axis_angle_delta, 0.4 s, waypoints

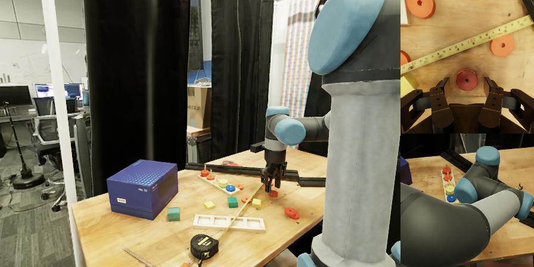R 418 -242 34, 0 -1 -100, -10 -99 1, 51. Camera 52 474 444, 71 -66 -25, -69 -73 -3

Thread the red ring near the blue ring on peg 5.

position: 0.0 0.0 -1.2; rotation: 0.74 0.66 0.11 0.4; gripper: 5.1
